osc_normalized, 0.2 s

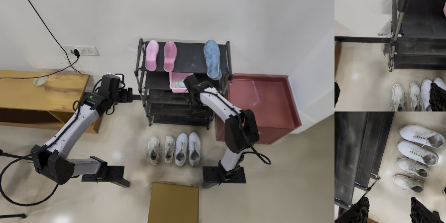R 339 -177 263, 24 -7 -97, -95 -20 -22, 43. L 352 201 388, 70 -6 -71, -6 -100 2, 90. Camera -143 -46 1118, 47 3 -88, 1 -100 -2

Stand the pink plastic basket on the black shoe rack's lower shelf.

[-0.129, -0.301, 0.019, 0.029, -0.014, 0.001, 0.06, 0.000, 0.000, 0.000, 0.000, 0.000, 0.000, -0.91]
